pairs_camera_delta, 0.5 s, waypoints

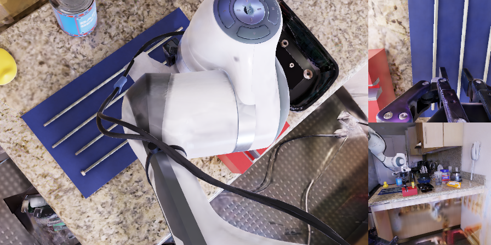R -2 -74 693, -19 11 98, -60 -80 -3, 25. Camera 708, 19 -11 -98

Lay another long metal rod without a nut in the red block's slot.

position x=-11 y=-12 z=+19 rotation rx=-0.1 ry=-0.4 rz=-0.8 grip=-1
